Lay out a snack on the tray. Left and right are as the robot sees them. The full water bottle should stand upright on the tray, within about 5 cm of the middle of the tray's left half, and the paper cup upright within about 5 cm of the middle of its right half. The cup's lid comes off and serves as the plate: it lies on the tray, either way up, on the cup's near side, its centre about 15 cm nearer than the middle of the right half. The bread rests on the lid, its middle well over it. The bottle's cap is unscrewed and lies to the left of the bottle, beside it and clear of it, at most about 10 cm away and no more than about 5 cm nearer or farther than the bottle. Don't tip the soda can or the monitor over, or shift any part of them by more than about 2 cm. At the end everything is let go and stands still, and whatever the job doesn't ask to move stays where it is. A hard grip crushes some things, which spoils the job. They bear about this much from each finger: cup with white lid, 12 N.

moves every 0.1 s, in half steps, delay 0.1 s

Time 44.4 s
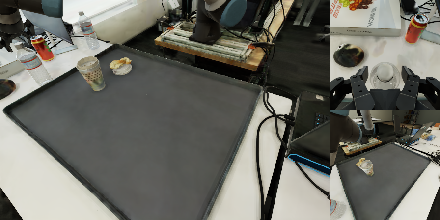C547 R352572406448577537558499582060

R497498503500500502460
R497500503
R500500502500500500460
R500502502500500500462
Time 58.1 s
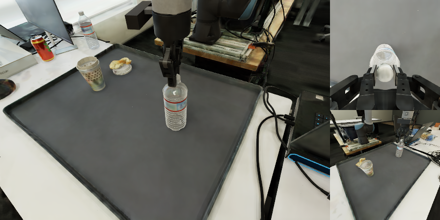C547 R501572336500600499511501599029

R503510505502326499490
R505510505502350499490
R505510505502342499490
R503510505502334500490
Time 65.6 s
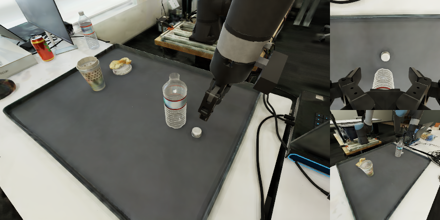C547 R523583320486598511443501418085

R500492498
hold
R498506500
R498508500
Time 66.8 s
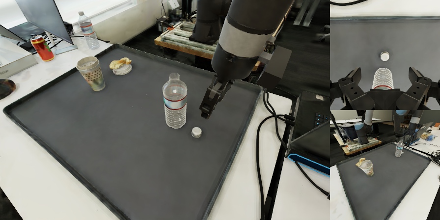C547 R523581320486599510443500418085

hold
hold
hold
hold
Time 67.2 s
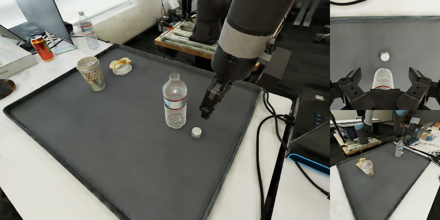C547 R523582320486599510443500418085

hold
hold
hold
hold
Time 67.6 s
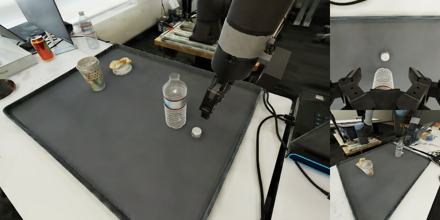C547 R523582320486599510443500418085

hold
hold
hold
hold
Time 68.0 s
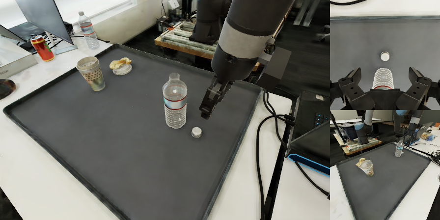C547 R523582320486599510443500418085

done
